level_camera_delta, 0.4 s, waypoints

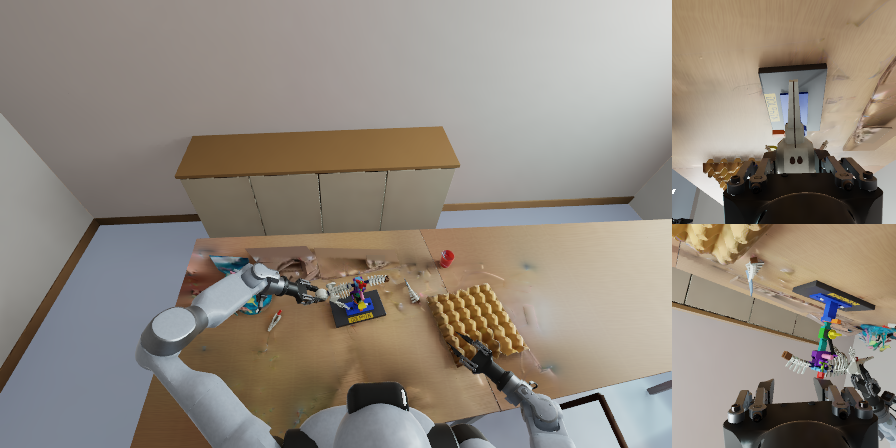R 376 1076 416, -64 12 76, -72 26 -65, 47. L -78 1100 595, 73 66 15, -20 1 98, 38. Camera 1290, -2 75 66, 100 2 0

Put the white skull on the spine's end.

R500500500500500500501 L497500506498500500462
